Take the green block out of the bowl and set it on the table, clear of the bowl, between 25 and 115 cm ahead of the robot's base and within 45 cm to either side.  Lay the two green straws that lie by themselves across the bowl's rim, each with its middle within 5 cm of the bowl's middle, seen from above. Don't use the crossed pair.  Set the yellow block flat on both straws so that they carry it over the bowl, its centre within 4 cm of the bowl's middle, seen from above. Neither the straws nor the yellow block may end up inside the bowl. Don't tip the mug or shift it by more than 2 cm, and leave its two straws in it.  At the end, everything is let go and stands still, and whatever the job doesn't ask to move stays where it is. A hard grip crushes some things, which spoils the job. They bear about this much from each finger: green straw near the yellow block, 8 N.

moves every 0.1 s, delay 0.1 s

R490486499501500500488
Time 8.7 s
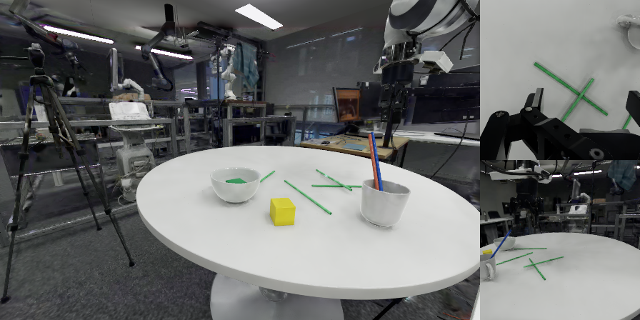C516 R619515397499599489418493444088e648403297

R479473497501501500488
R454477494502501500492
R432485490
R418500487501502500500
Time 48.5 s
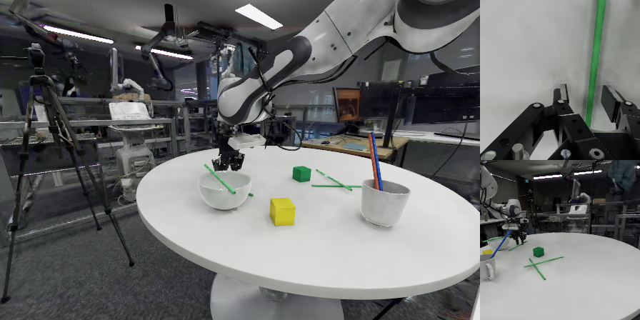C516 R492569412497600504427500432041e584461342

R495509502
R496508502
R496508502
R497509501
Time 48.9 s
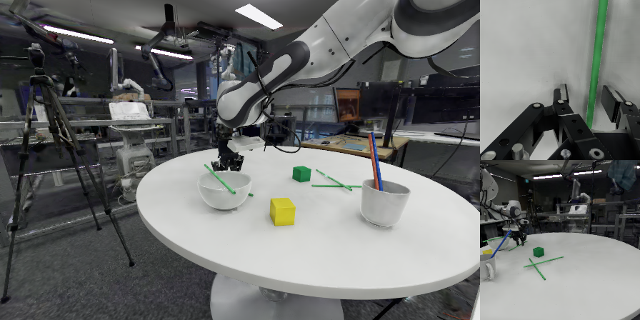C516 R491570412497600504427500432041e584463343

R497511500
R498513500
R498515500
R500500500500500500500
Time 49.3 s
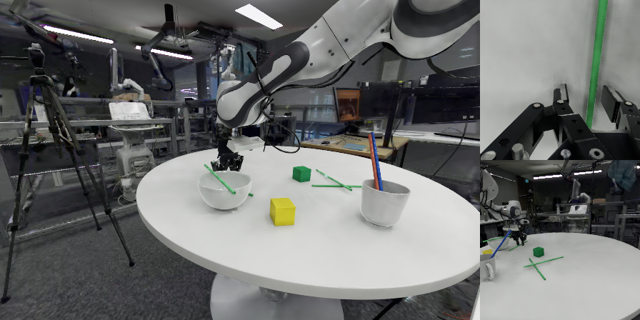C516 R491570413497600504427500432041e584463343

hold
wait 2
R500500500500500500466
R500500500500500500466
R501500500500500500470
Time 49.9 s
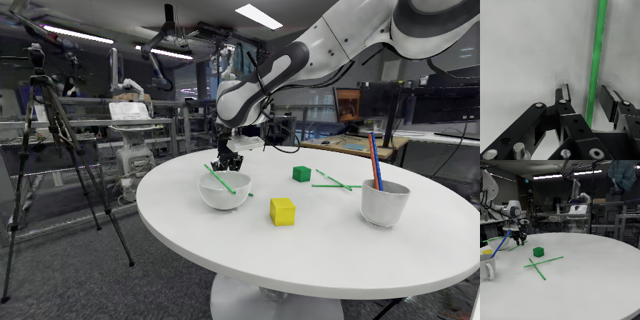C516 R491570413496600504427500432033e584464343

R501501499500500500479
R501501499500500500489
R501500499
R501489499
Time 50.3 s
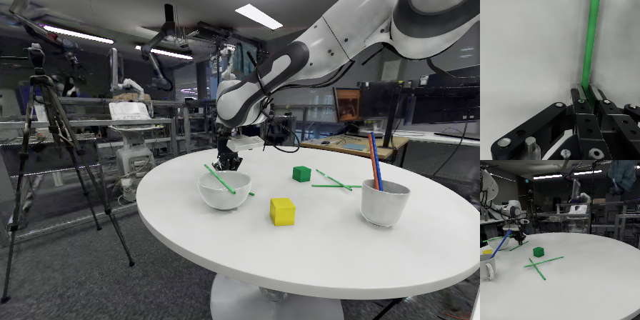C516 R491570413497600504427501432007e584463343

R501477498
R502454497
R504434494
R507424490
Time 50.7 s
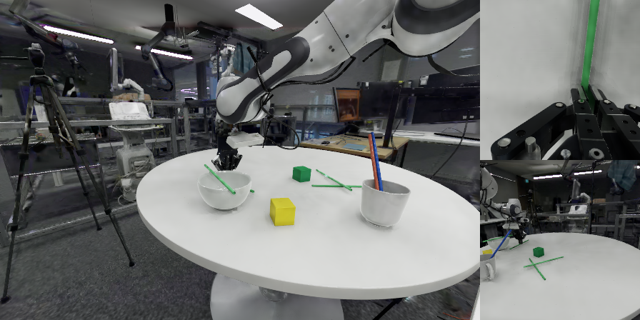C516 R490562414496600505426501432007e585460341

R511423486
R512447486
R512470487
R510490490
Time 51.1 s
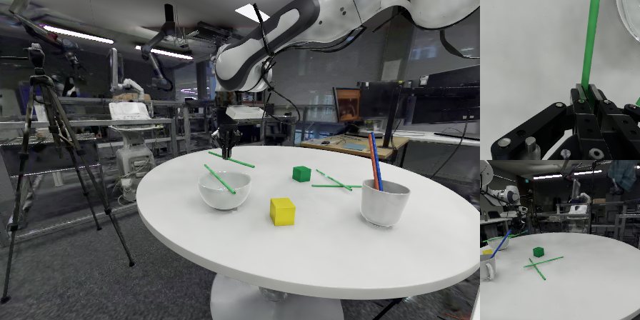C516 R491544413496600505426501432007e587451339

R508500492
R506501494
R504498495
R502495496
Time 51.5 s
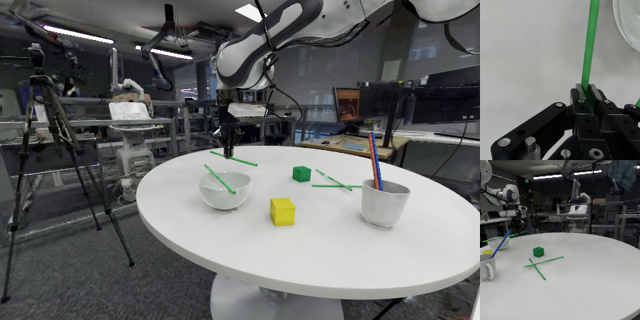C516 R492544411497600504426501432007e588448339

R501494498
R500495499
R500498500
hold
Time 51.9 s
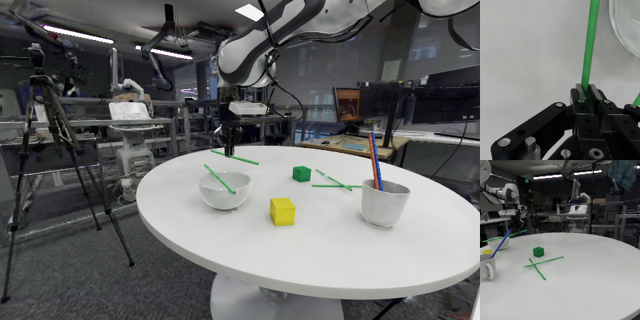C516 R493543410497600504426500432007e589447338

R499502501
R499502502
R499501502
R498501502
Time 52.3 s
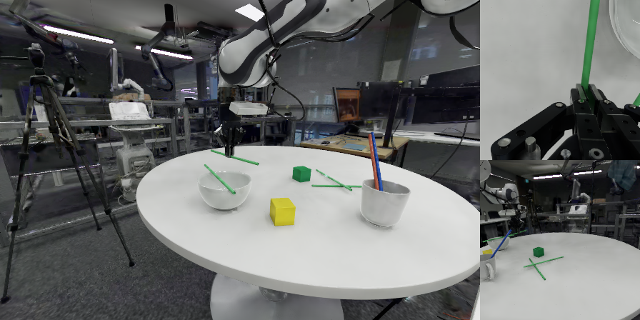C516 R493543410497600504427500432007e589446337

R498501501
R498501501
R498501501
R498501501
R498501501
R498501501
R498501501
R498501501
R498501501
R498501501
R499500488500504500500
R499500474500508500500
R501499456500514500500
R504498440500518499500
R509497431500521499500
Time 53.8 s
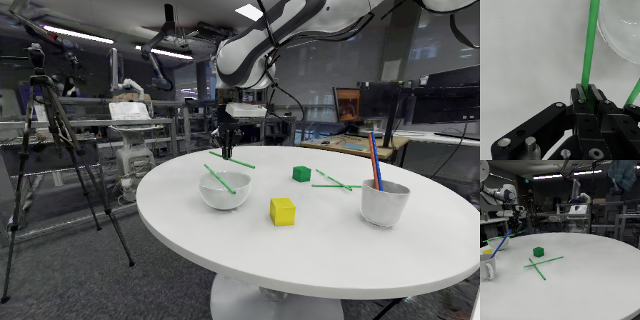C516 R491544405495600504422499437007e588445336

R515496429500522498500
R519498439500518498500
R522502450501513498500
R522505465501509498500
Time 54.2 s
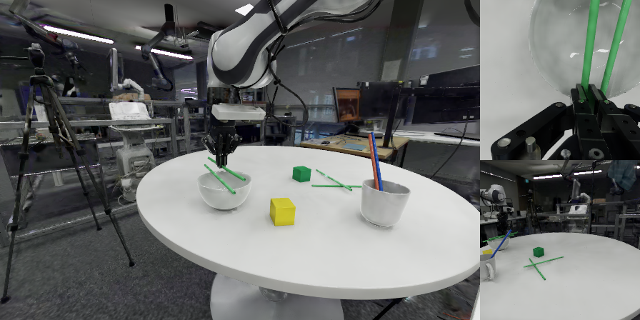C516 R489546385496600504412498452007e588437328

R520507475501506498500
R518507483501505499500
R515505487501504499500
R514501490501503499500
